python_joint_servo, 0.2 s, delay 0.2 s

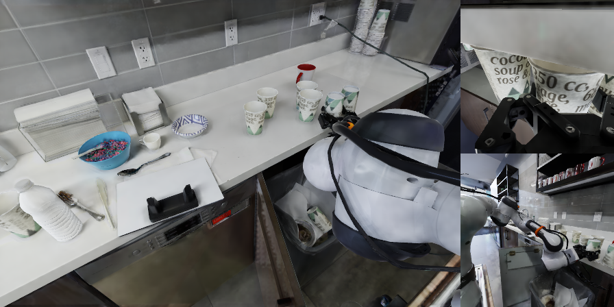R joints 53 80 -59 -123 -130 120 -138, 652 -245 61, 86 -46 22, 47 88 2, 75. Camera 173 502 538, 66 -36 -66, -52 -85 -6
arm.servo_j([0.922, 1.389, -1.033, -2.148, -2.267, 2.097, -2.405])
arm.gripper.move(0.075)

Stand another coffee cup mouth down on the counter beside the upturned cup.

arm.servo_j([0.924, 1.390, -1.028, -2.152, -2.266, 2.091, -2.407])
arm.gripper.move(0.076)
